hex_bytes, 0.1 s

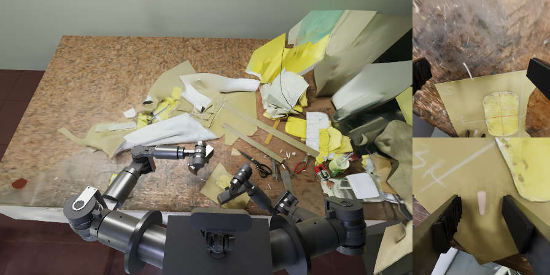R 146 1396 346, 0 100 0, 88 0 47, 40. L -25 1322 518, 0 100 0, 67 0 74, 96. Camera 1419, 0 88 48, 100 0 0

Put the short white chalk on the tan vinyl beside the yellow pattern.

7FF8077B480080080095F800800800800800800000
